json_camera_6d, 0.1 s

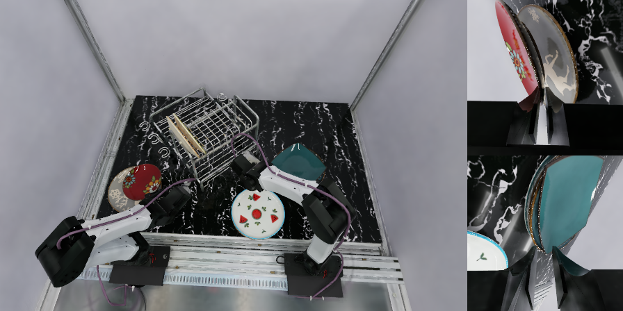R 167 88 988, 44 -12 89, 55 -75 -37, 17. L -322 154 978, -40 -31 86, 38 80 46, 6. Camera 994, 1 -51 -86
{"right": {"position": [0.167, 0.088, 0.988], "rotation": [-0.716, -0.648, 0.260, 0.546, -0.751, -0.370], "gripper": 0.017}, "left": {"position": [-0.322, 0.154, 0.978], "rotation": [0.838, -0.507, 0.201, 0.375, 0.804, 0.461], "gripper": 0.006}}

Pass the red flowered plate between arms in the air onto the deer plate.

{"right": {"position": [0.172, 0.093, 0.989], "rotation": [-0.688, -0.657, 0.308, 0.560, -0.750, -0.351], "gripper": 0.016}, "left": {"position": [-0.344, 0.164, 0.983], "rotation": [0.823, -0.478, 0.308, 0.312, 0.832, 0.459], "gripper": 0.000}}
